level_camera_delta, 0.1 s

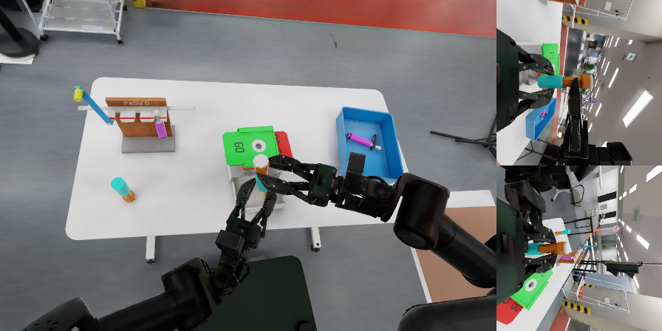R 125 567 242, -90 28 33, 35 1 94, 26. L 141 633 234, 35 0 94, 90 -26 -34, 34. Camera 850, 15 91 40, 99 -16 0

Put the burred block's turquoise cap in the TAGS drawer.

R498494499501499502474 L500508497498500501466
